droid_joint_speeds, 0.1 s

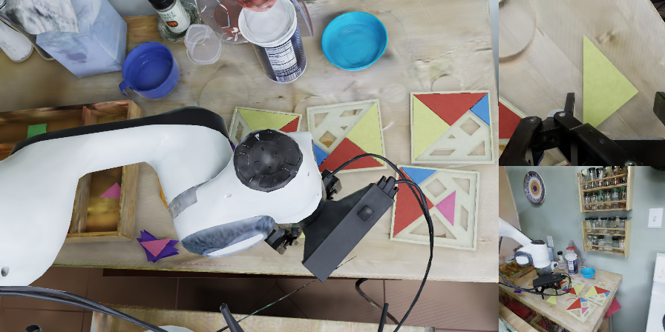R joints 92 38 -92 -165 71 140 -116, 300 -102 29, 1 0 -100, -77 64 -1, 77. Camera 144 -205 856, 28 24 -93, 7 -97 -23

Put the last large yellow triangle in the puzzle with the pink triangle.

[-0.04, -0.01, 0.05, 0.01, 0.03, 0.02, -0.02, 0.11]
